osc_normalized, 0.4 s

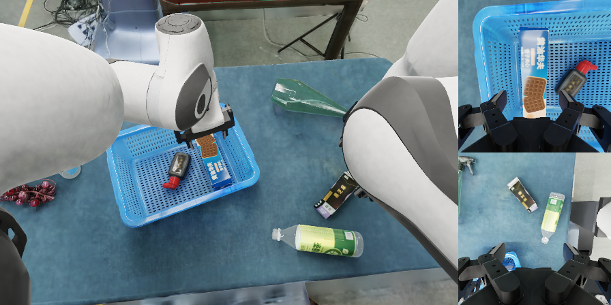R 331 -243 318, 1 1 -100, -100 0 -1, 85. L 515 1 138, -5 -7 -100, -23 97 -6, 76. Camera 144 -11 766, 46 -5 -88, -10 -99 1

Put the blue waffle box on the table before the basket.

[0.000, 0.000, 0.000, 0.000, 0.000, 0.000, -1.00, 0.002, -0.007, -0.143, 0.015, -0.060, 0.010, -0.78]
